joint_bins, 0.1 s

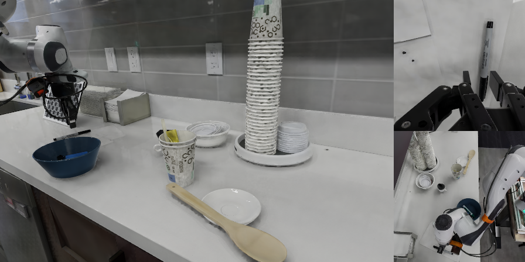R joints 11 36 24 -95 -13 136 53, 607 389 62, 7 15 -99, 23 96 16, 30. Camera 133 -573 341, 75 58 -33, 59 -80 -6

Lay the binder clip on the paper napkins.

119 112 133 108 133 133 112 116
